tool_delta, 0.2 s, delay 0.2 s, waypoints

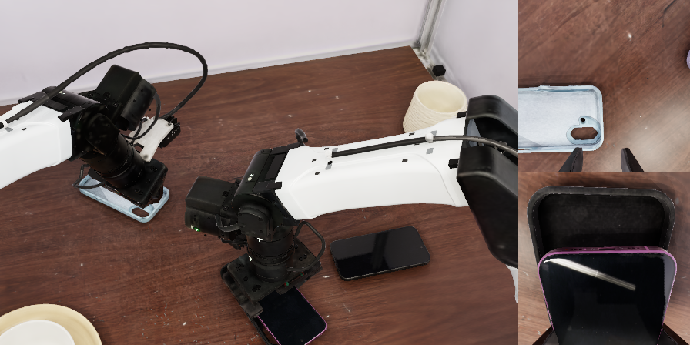R 18 675 339, 4 100 -1, 81 -2 58, 71. L -176 635 497, 17 94 30, 86 1 -51, 33. Camera 705, 0 76 64, 100 0 0

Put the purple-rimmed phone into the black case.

R513495491504505505484 L500500495499500501501
